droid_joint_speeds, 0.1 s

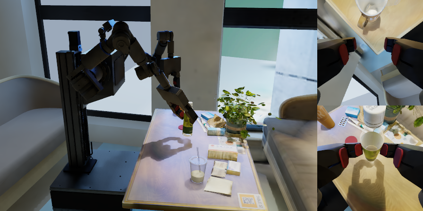R joints 37 85 115 102 93 1 -133, 521 -71 144, 41 43 -81, 72 -69 -1, 39. L joints -148 -62 125 -113 -73 132 -21, 383 423 137, 1 -2 -100, -71 -70 1, 106. Camera 517 -1776 850, -10 93 -34, 99 10 0

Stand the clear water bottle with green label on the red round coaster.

[-0.21, 0.50, 0.46, -0.46, 1.15, -0.39, -0.88, 0.64, 0.00, 0.00, 0.00, 0.00, 0.00, 0.00, 0.00, 0.00]
